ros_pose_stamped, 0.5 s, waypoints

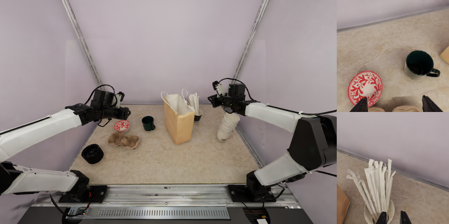R 458 -281 268, 86 36 -36, 41 -91 8, 17. L 350 258 240, 77 -19 -61, -24 -97 0, 64. Camera -155 -4 663, 77 0 -64, 0 -100 0
right_pose: {position: {x: 0.4582, y: -0.2811, z: 0.2679}, orientation: {x: -0.802, y: -0.194, z: -0.558, w: 0.087}}
right_gripper: {position: 0.0169}
left_pose: {position: {x: 0.3499, y: 0.2577, z: 0.2401}, orientation: {x: 0.891, y: -0.110, z: 0.437, w: 0.052}}
left_gripper: {position: 0.0642}

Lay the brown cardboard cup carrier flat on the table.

right_pose: {position: {x: 0.5307, y: -0.2435, z: 0.2411}, orientation: {x: -0.779, y: -0.151, z: -0.597, w: 0.115}}
right_gripper: {position: 0.0158}
left_pose: {position: {x: 0.3067, y: 0.2810, z: 0.1813}, orientation: {x: 0.944, y: -0.109, z: 0.308, w: 0.038}}
left_gripper: {position: 0.0641}
